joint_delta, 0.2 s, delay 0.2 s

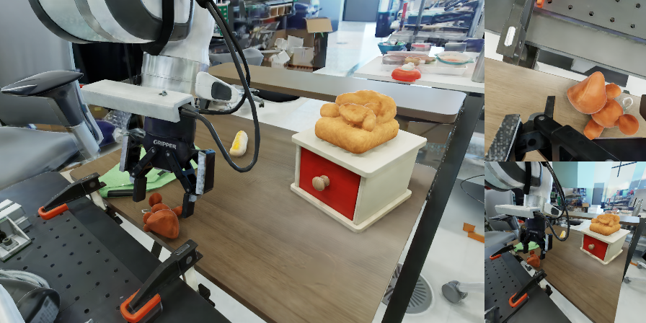R joints -10 23 9 -138 -14 138 -10, 383 -16 43, -38 -8 -92, -34 94 6, 86. Camera 233 -353 325, 60 62 -51, 69 -72 -5

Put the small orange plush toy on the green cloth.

R497518486455465604495501
